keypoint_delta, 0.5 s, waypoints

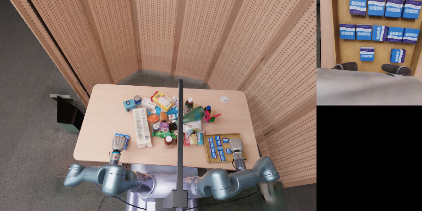R 530 1219 371, -5 100 1, -12 -2 99, 43, tips -28 92 115, -46 131 134, -46 75 91, -54 66 72, -70 68 55. L -252 1218 393, 6 98 19, 13 -20 97, 32, tips -5 94 118, 12 125 139, 18 75 88, 38 80 89, 57 85 83. Camera 1308, 0 86 51, 100 -1 0

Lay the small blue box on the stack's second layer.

R494522499512501491514502506t500500500i500499500r500500500 L506521494490504484493496525t500499501i500500500
